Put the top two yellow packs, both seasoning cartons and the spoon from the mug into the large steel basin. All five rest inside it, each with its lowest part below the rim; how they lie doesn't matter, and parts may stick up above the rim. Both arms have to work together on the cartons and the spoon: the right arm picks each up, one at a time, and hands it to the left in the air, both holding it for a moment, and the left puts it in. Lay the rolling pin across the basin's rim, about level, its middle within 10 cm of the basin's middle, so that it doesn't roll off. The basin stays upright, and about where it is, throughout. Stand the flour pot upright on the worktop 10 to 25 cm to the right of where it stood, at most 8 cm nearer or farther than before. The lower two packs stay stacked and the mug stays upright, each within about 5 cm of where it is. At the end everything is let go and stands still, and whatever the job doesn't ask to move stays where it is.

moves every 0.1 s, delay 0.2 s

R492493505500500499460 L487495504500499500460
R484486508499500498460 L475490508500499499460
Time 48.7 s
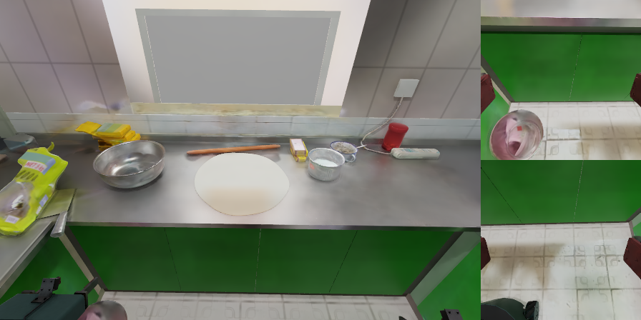C535 R603647305499572569600503498086e615631193 L398647327503549587600498498086e393635195 E500534

R473476515500500497472e502524565 L460482513500498500460
R465470520500500495490e495524590 L448477516500497500460
R462469526500499494495 L443475518501498500460
R459469531501500495500 L442475518501498501477
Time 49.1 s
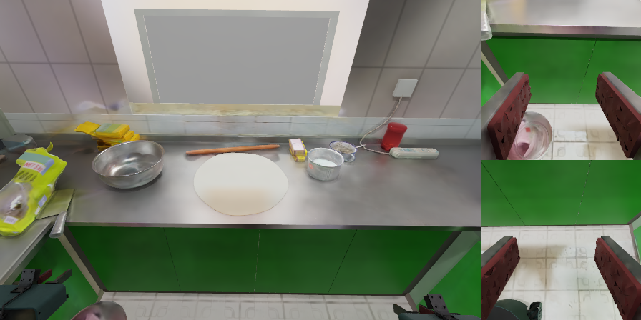C535 R591638311502573568600498499045e610638217 L380640333499548587600498502023e377632201 E500534

R458476536501500495500e465494584 L441478519500497500500
R458482539500499495500e472486571 L441479520500497500500
R463487537500499495500 L441482522500497500500
R465491535500500496500 L440484524500497500500
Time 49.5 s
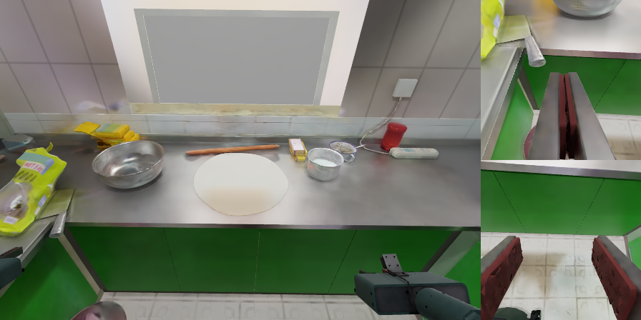C535 R573627327507572569600490500044e597639252 L354630341495548588600499506000e353622209 E500534

R475494526500501497500 L440486526500497500500
R484497518500501498500 L441488527500497500500
R493499508e500494511 L442491528500497500500
Re505498506 L442492529501497500500
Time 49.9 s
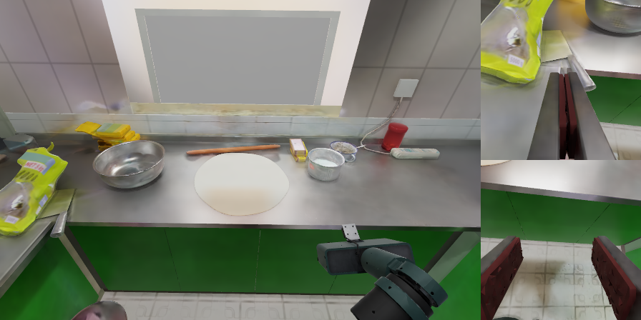C535 R561624339510572569599485500044e589634266 L327624352490548587599500511000e338610219 E500534

R503502499 L444493528501497500500
R502502499 L447494527
R502502499 L462495520500498499500
R502502499 L475495514
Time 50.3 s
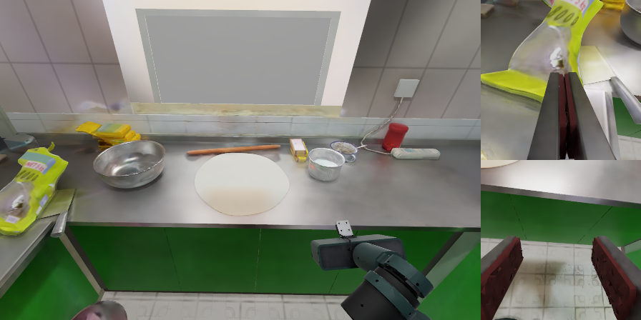C535 R560624339510572569599486501044e588633269 L301621365486547587599501515000e330599230 E500534

L488499507
L499501502
L502502500
L501502500
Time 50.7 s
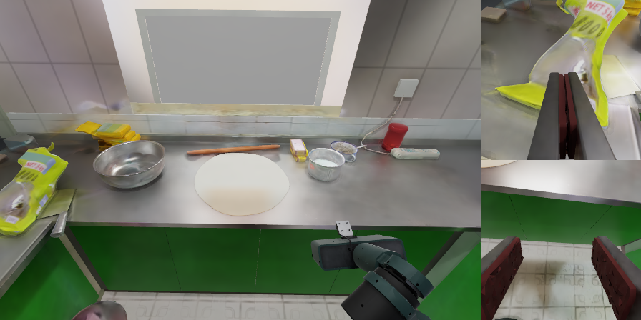C535 R560624339510572569599486500044e589633269 L294619368484547587598501517000e326592235 E500534

L501502500
L501501500
L501501500
Le507515503
Le513527507
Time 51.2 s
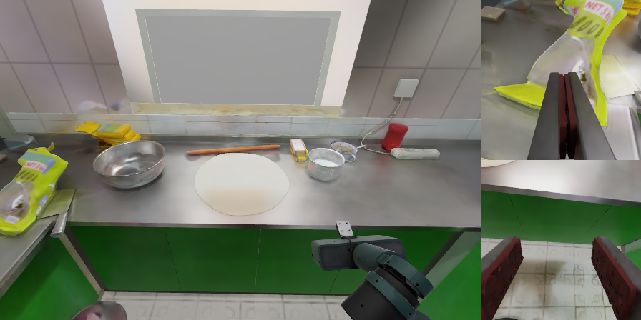C535 R560624339510572569599486500044e589633269 L294620369485547587598500517000e327594236 E500534

Le516529510
Le518530513
L502500501e521532517
L503501501e525534521
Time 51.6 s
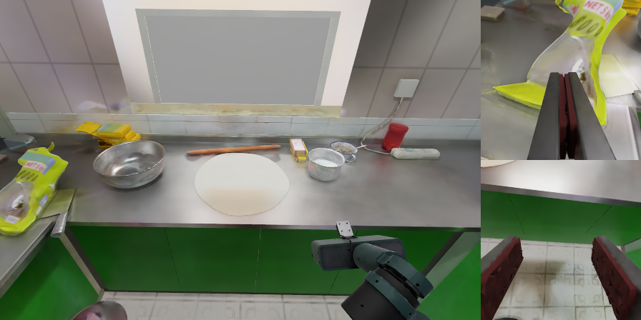C535 R560624339510572569599486500044e589633269 L294620368485547587599500517000e330600238 E500534

L504501502e521527519
L505502503
L504503501
L502502500
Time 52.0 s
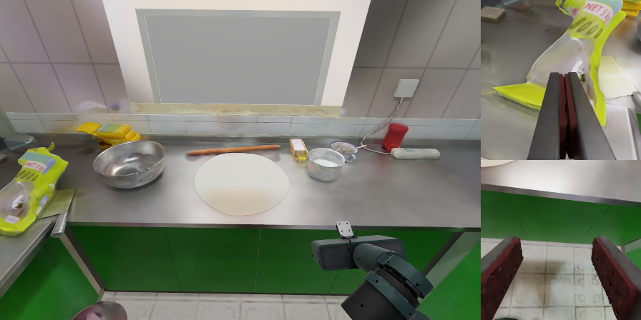C535 R560624339510572569599486500044e589633269 L294619369485546587598500517000e335608242 E500534

hold
hold
hold
hold
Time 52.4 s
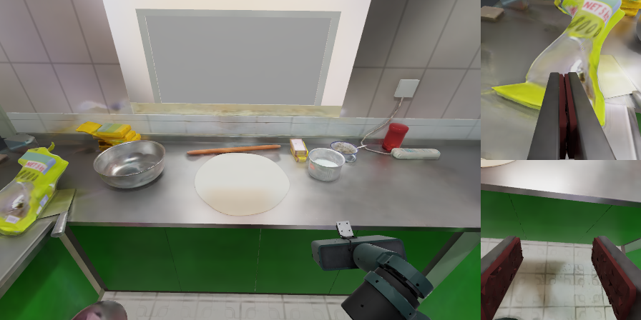C535 R560624339510572569599486500044e589633269 L295620369485546587599500517000e337610244 E500534

hold
hold
hold
Re511496510
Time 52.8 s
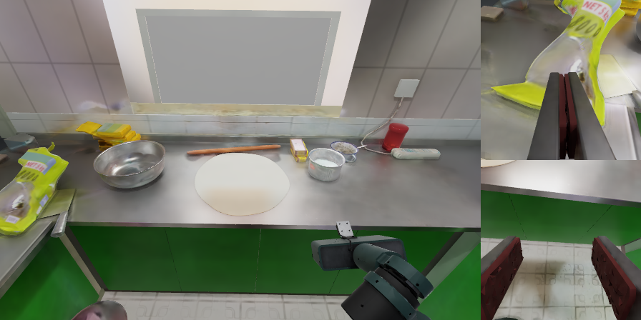C535 R560624339510572569599486500044e589633269 L295620369485547587599500517000e338611244 E500534

Re522491519
Re525488521
Re526486523
Re528482525
R502501500e530479527
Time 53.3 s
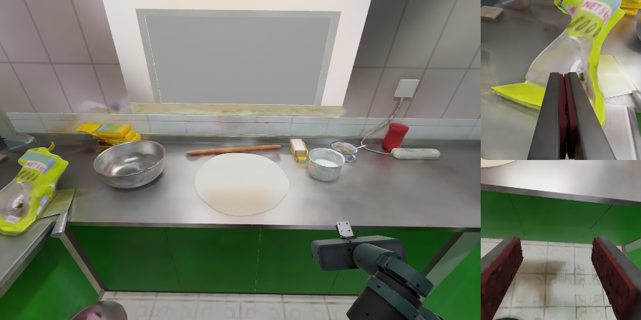C535 R560624339510572569599486500043e596630274 L295620369485547587599500517000e338611244 E500534

R503502499e531476528
R504502499e532473528
R504502499e528473525
R504502499
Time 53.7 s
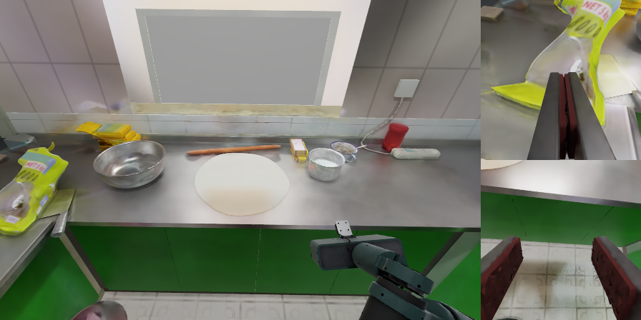C535 R560624339509572569599486501043e604624282 L295620369485547587599500517000e338611244 E500534

R504503498
R503503498
R502501499
hold
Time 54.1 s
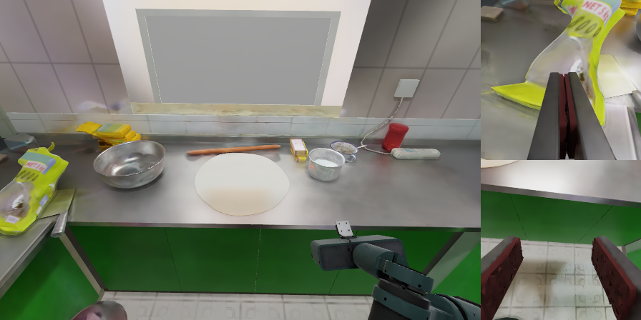C535 R560624339510572569599486500043e609620286 L295620369485547587599500517000e338611244 E500534

hold
hold
B505499500
B510499500
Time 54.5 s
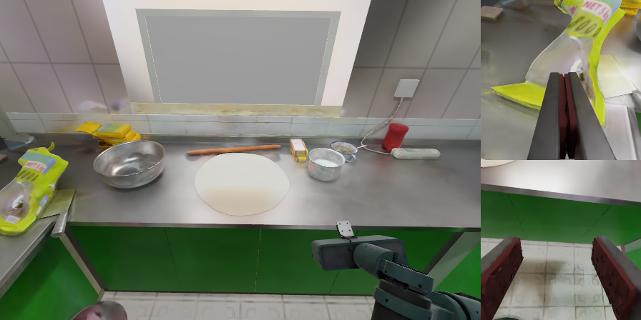C535 R561624339510572569599486500043e610618287 L295620369485547587599500517000e338611245 E500534

B515498500
B518497500
B518497499
B518496499
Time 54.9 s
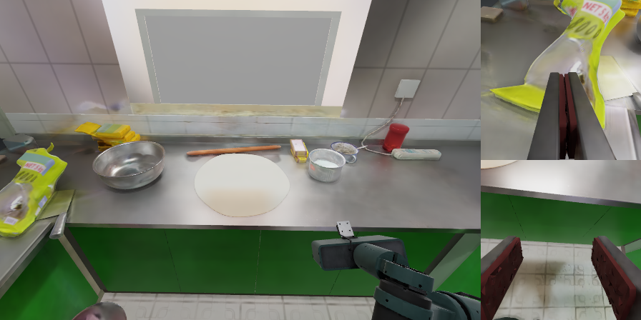C535 R560629339509572569599486502043e611623289 L294625363483547587598500519000e340616240 E500534

B518496500
B518496500
B519496500
B519496500
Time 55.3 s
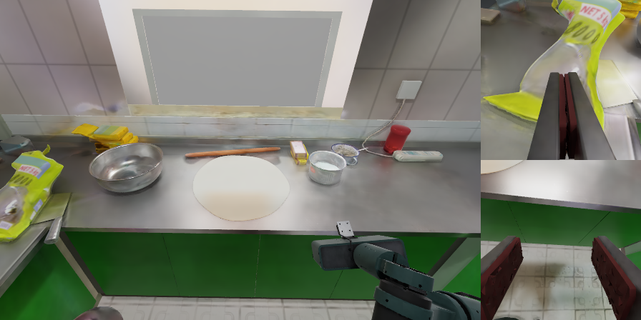C534 R563621339510572569599486500043e613615288 L297617368485547587599500517000e341608244 E500534

B519497500
B518497499
B518497499
B518496500
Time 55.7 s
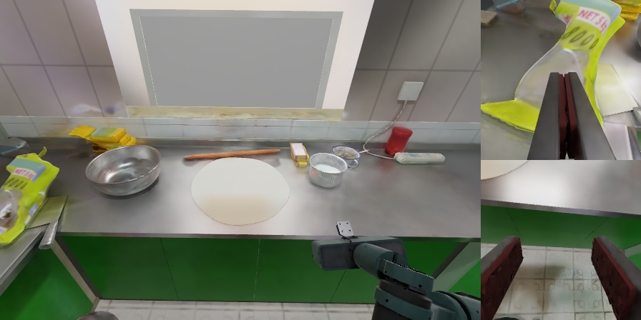C534 R558622338510572569599486501043e609616286 L293618365484547587598500518000e336609241 E500534

B518496500
B519496500
B519496500
B519496500
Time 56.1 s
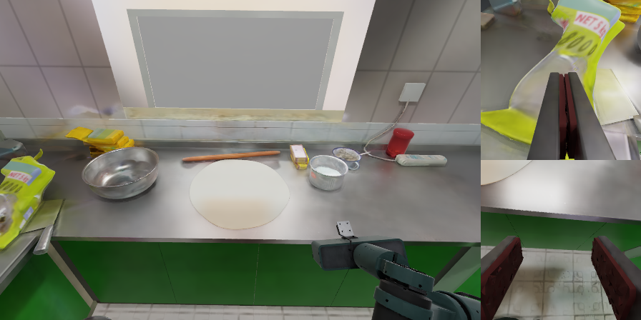C535 R566627340510572569599486500043e616621289 L300623369485547587599500517000e344614244 E500534

B519496500
B518496499
B518497499
B518497500
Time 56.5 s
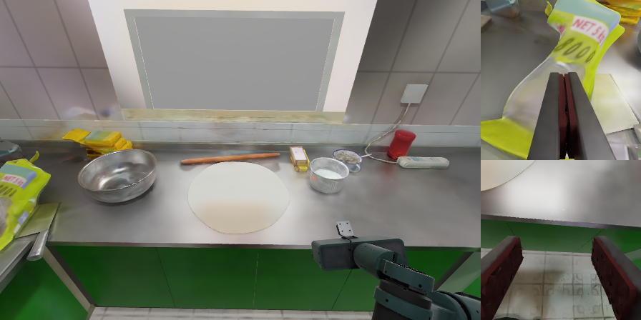C534 R561623342509572569599486502043e612617291 L295619366483547587598500519000e341610242 E500534

B518497500
B519496500
B519496500
B519496499
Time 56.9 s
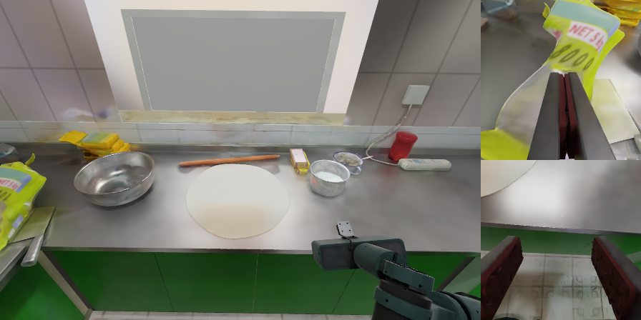C535 R562626344510572569599486501043e612620293 L296622372484547587598500518000e340613248 E500534

B518496499
B518496500
B518496500
B518497500
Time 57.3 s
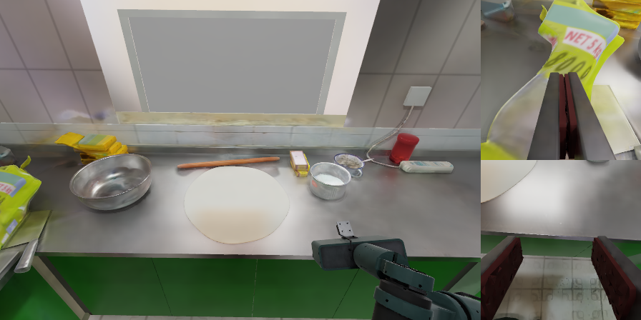C534 R560625339510572569599486500043e610619287 L294621369485547587599500517000e337611245 E500534

B519497500
B519497500
B519496499
B518496499
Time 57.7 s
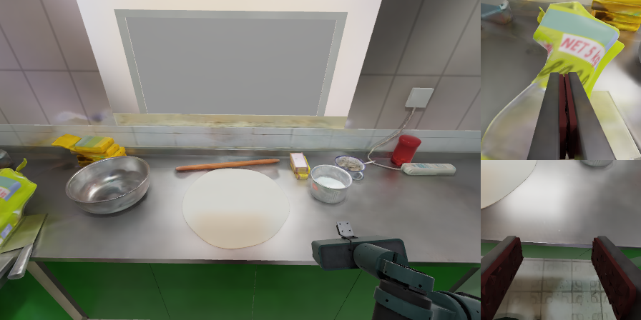C535 R563623339510572569599486501043e613617288 L297619366484547587598500518000e341610242 E500534

B518496500
B518496500
B518496500
B519496500
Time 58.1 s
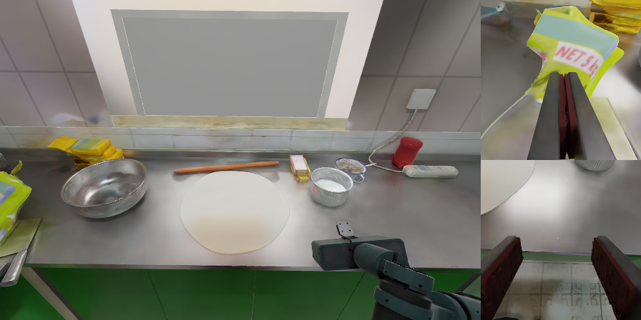C535 R563625341509572569599486502043e613619290 L297620366484547587598500518000e342611242 E500534

B519496500
B519497500
B519497499
B518497499
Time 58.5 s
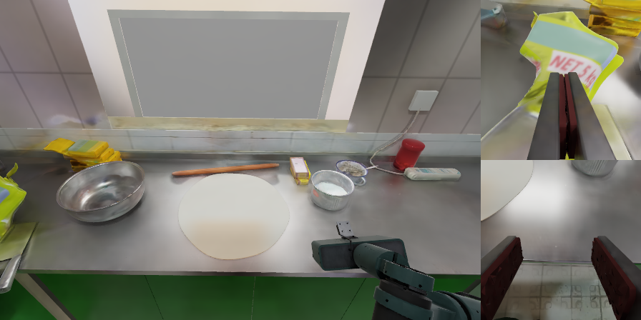C535 R559624340510572569599486501043e609618289 L293619368484547587598500518000e337610244 E500534

B518496500
B518496500
B518496500
B519496500
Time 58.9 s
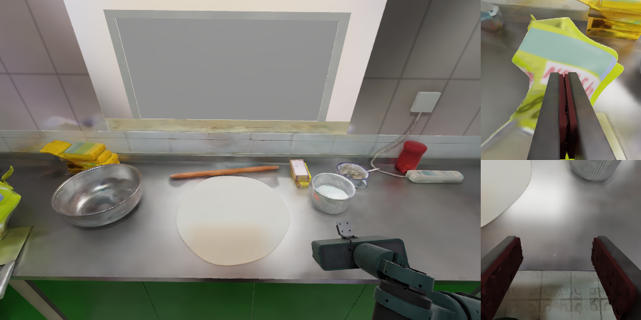C535 R560624338510572569599486500043e610618286 L295619367485547587599500517000e338610243 E500534

B519496500
B519496499
B518497499
B518497500
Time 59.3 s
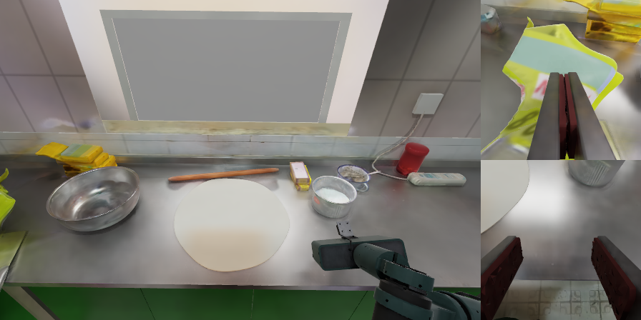C535 R558626338511572569599486499043e607620286 L292622369486547587599500516000e334613244 E500534

B518497500
B518496500
B519496500
B519496499
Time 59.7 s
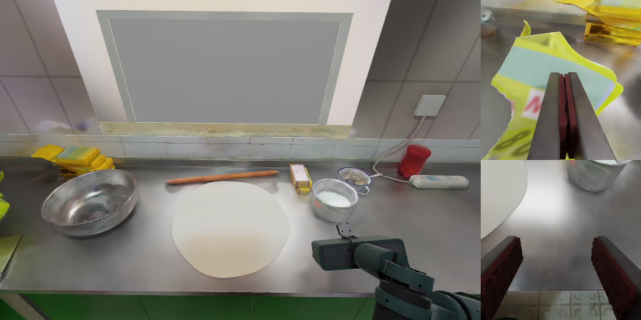C535 R561624339510572569599486501043e611618288 L295620367485547587598500517000e339611243 E500534

B519496499
B518496500
B518496500
B518497500
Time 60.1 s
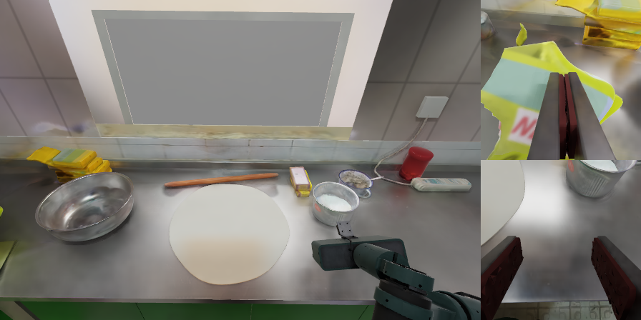C535 R562624340510572569599486500043e612618288 L296619369485547587599500517000e339610244 E500534

B518497500
B519497500
B519496499
B519496499
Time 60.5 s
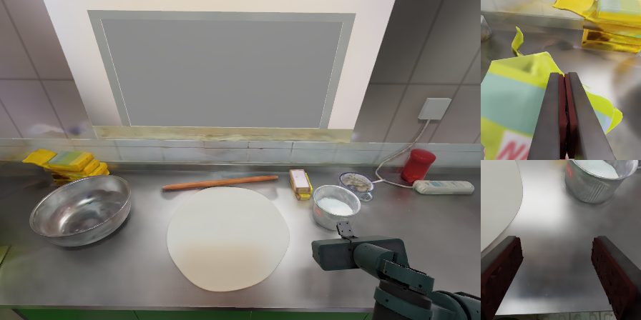C534 R563620342510572569599486501043e613614290 L297616368484547587598500518000e341607244 E500534

B519496500
B518496500
B518496499
B518496500
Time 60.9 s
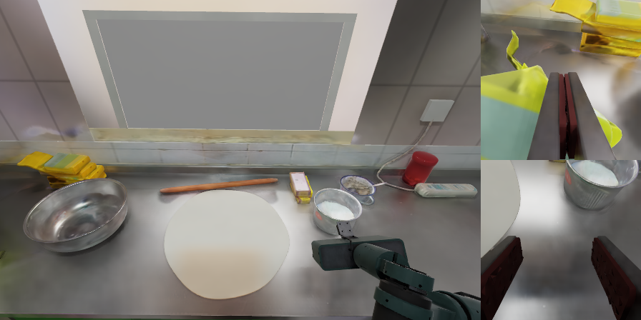C534 R560622341510572569599486501043e611616290 L294617369484547587598500517000e338608245 E500534

B518497500
B519497500
B519497500
B519496500
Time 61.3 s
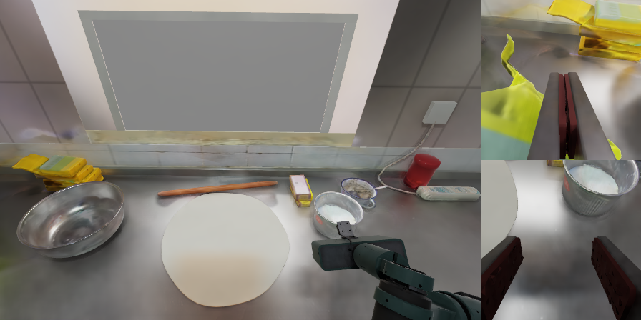C534 R562621339510572569599486501043e612615287 L297617367485547587598500517000e340608243 E500534

B518496499
B518496499
B518496500
B518496500
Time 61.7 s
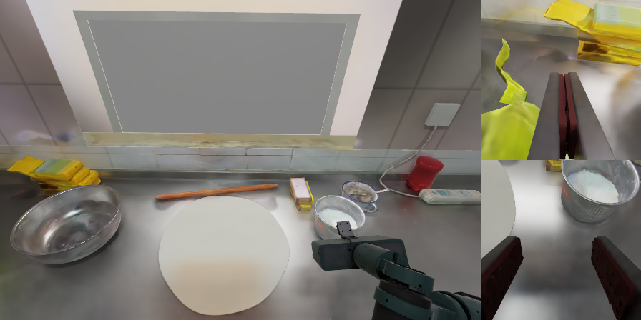C533 R568623340510572569599486501043e618617289 L302619367484547587598500518000e346610243 E500534

B519496500
B519496500
B519497499
B519497499
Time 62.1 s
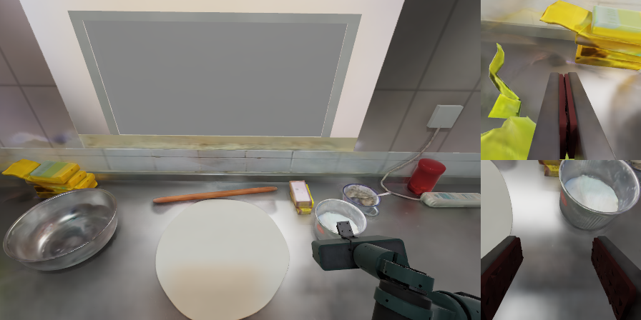C534 R563622339510572569599486501043e614616288 L297618366484547587598500518000e341609242 E500534

B518497500
B518496500
B518496500
B518496500
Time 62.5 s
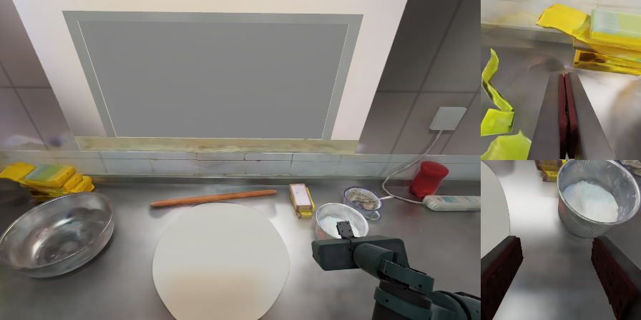C534 R562621338510572569599486500043e612615286 L296617367485547587599500517000e339608243 E500534

B519496499
B519496499
B519496500
B518497500
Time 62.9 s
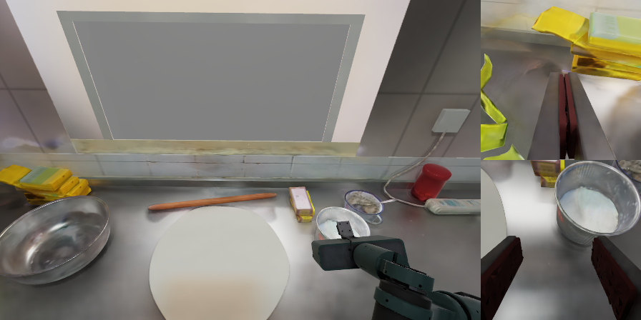C535 R563622337511572569599486500043e612616285 L297618368485547587599500516000e339609243 E500534

B518497500
B518497500
B518496500
B519496500
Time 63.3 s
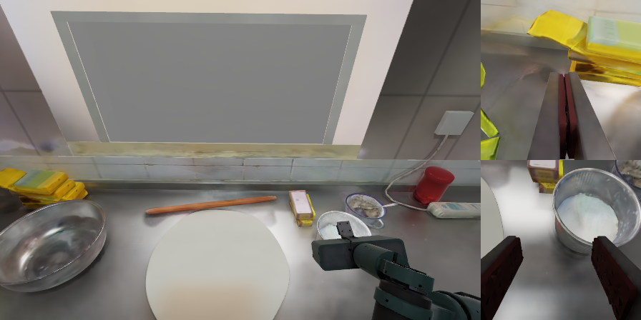C535 R561624339509572569599486501043e612618288 L295620365484547587598500518000e340611241 E500534

B519496499
B519496499
B519496500
B518496500
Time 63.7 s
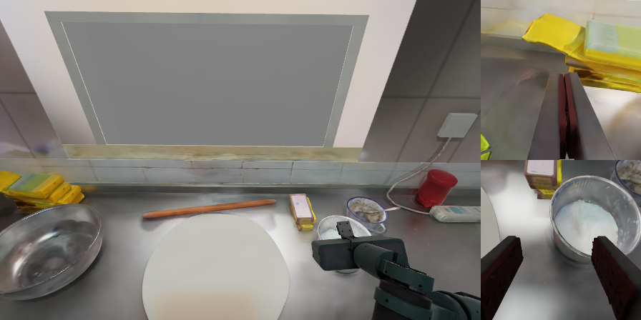C534 R560621341510572569599486501043e610615289 L294617367484547587598500518000e338608243 E500534

B518496500
B518497500
B518497499
B518497499
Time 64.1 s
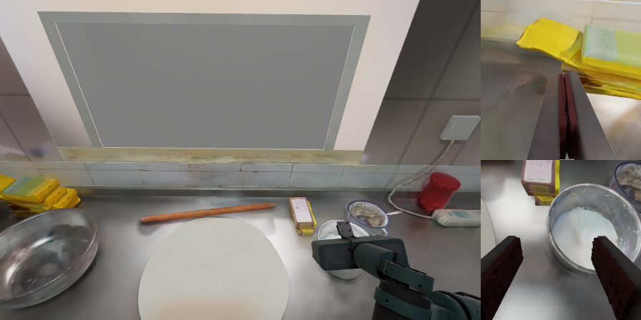C534 R561622341510572569599486500043e611616289 L296618370485547587599500517000e339609246 E500534

B519496500
B519496500
B519496500
B519496500
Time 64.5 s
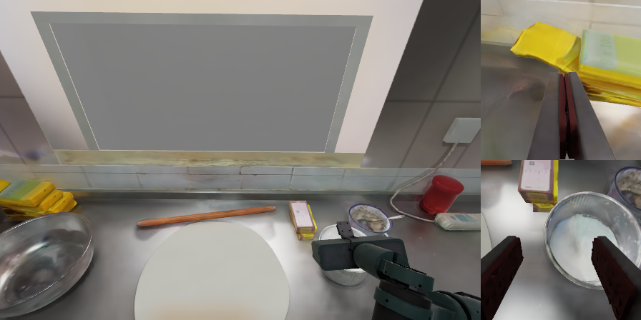C534 R562623340510572569599486500043e611617288 L296619370485547587599500517000e339610245 E500534

B518496499
B513497500
B508498500
hold
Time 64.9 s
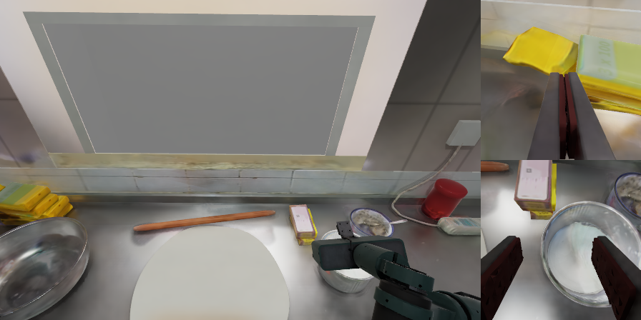C534 R563622342510572569599486501043e613616290 L297617369484547587598500518000e340608245 E500534

hold
hold
E550581
E550581
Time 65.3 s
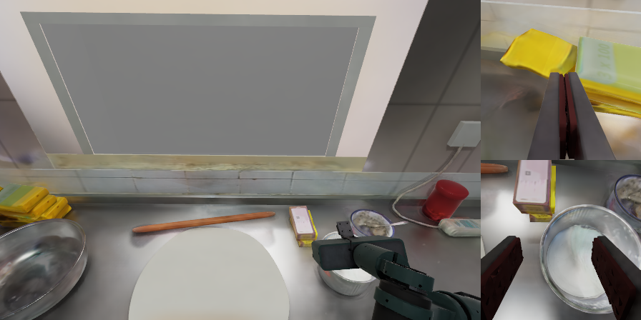C534 R559622338510572569599486500043e609616287 L293618368485547587599500517000e336609244 E502538

E518534
hold
hold
hold
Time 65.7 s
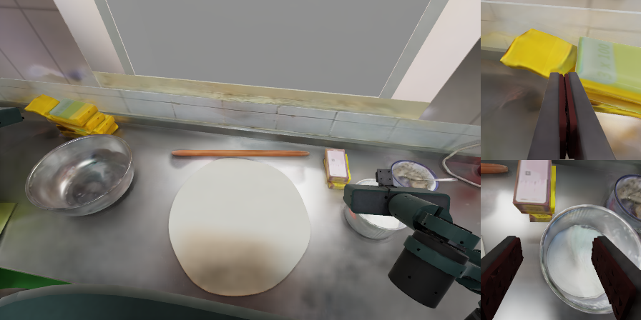C550 R571620325522572566597486483043e611615265 L314616400500547589600500500000e335607271 E510550

R498513500500500500495 L493511507499500501500
R495526500500499500495 L486523513497501501500
R495537499 L481531517496502500500
R494543499 L478536520496502499500
R497536502 L481533522497501499500
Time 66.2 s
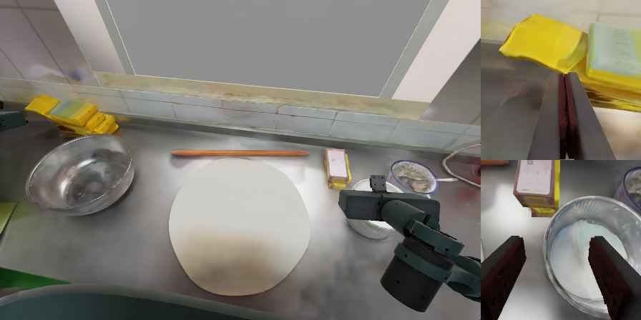C550 R569630325521572566598486484039e613617261 L308626405501551586600502498000e335604277 E510550

R500527506 L485529524498501500500
R503520509 L496519527
R504517511 L506509529
R504514512 L510503528
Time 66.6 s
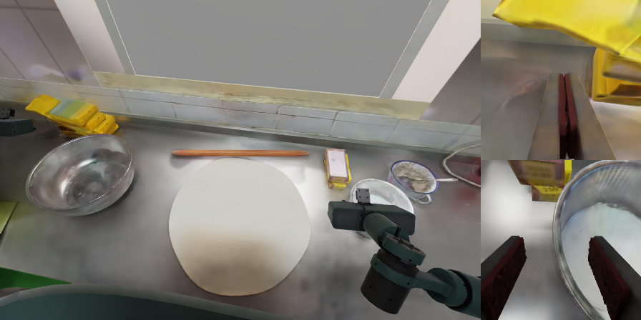C550 R568642327522572566598486484039e615620256 L301640413502555584600502496000e336597289 E510550

R505512511 L512498527
R503507506500500500461 L516496513497500499500
R501503502499500499461 L520494501495500499500
R500501501500500500477 L522500495496501501500
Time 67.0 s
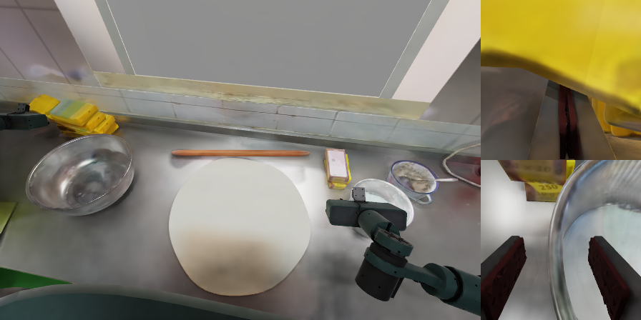C550 R570648332522572566598486483031e617620255 L307641424503555584600500496000e341592300 E510550

R501500500500500501490 L523502493
R500500500500500500491 L524503493
R500500500500501500491 L524504493
L522503494
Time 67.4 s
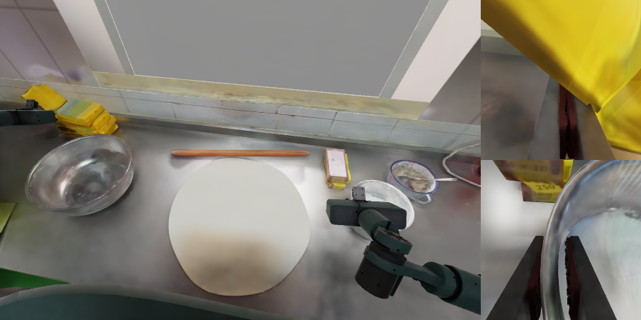C550 R578643333523572566597485484010e624615255 L325634424503558582600500496000e347592296 E510550

L521503494
L512502496
L503502498
hold
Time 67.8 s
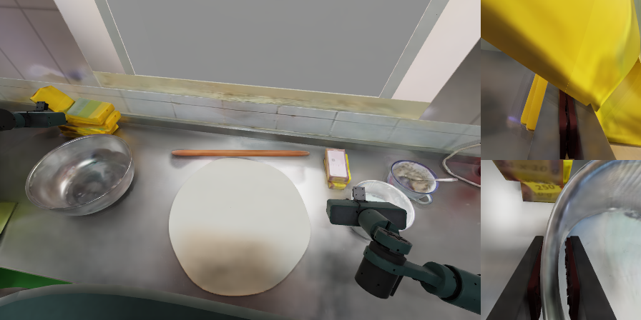C550 R578643333523572565597485483010e624615255 L334635422504558581600500495000e347597292 E510550

hold
hold
hold
R501488499 L499492489
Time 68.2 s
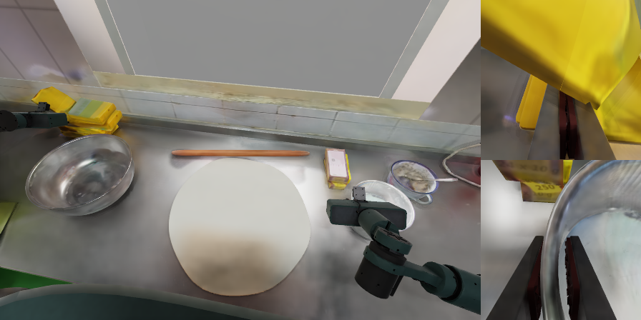C550 R578643333523572565597485483010e624615255 L334635422504558581600500495000e347597290 E510550

R502476498 L497484479
R514479489 L495482472
R526485480500499500492 L494480468
R536493476500499499493 L495469475
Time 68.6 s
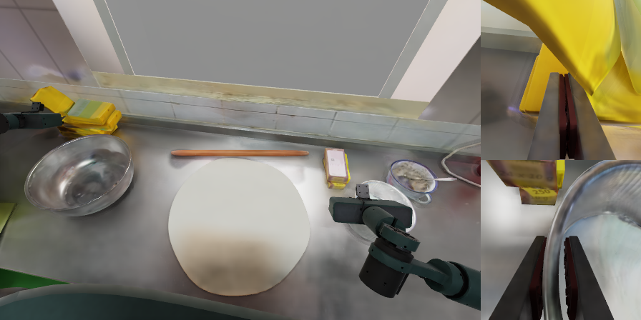C550 R579637330521573565598487483008e627614254 L333629414504558581600500496000e343597285 E510550

R540498475500500499493 L498459485
R544500476 L519460493497498511540
R544500477 L539465497494495522540
R542501480 L550479499492494528540
